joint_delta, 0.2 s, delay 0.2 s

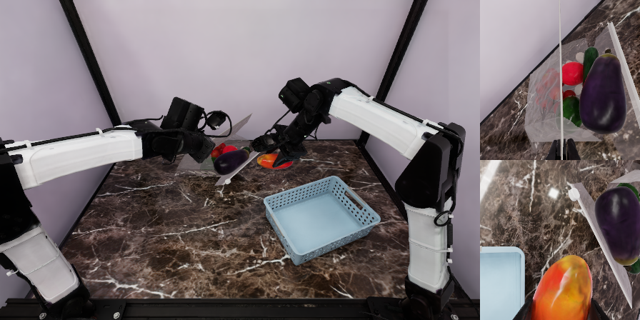R joints 40 116 120 -72 -19 -76, 344 -84 222, 9 48 -87, 89 36 29, 45. L joints -43 95 81 -23 -20 17, 395 117 242, 78 -25 -58, -55 -73 -42, 1. Camera -180 8 658, 77 1 -64, 0 -100 -1

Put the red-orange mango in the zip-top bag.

R513527493713576360489 L500500500500500500499
